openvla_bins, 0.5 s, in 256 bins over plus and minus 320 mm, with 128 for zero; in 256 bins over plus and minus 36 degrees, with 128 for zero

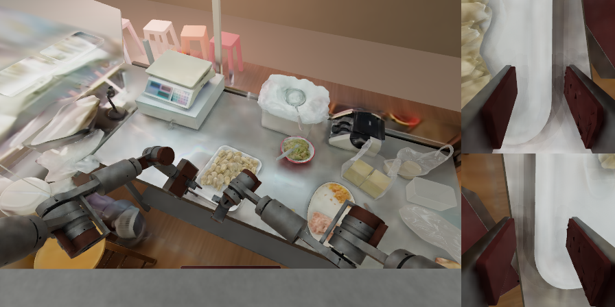R -36 229 964, -13 32 94, 47 -81 34, 34. L -156 172 1015, 46 55 69, -47 81 -33, 33. Base. Camera 960, 0 -59 -81

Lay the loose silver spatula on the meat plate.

152 116 108 114 149 157 103 118 116 114 129 128 129 103 128 128 128
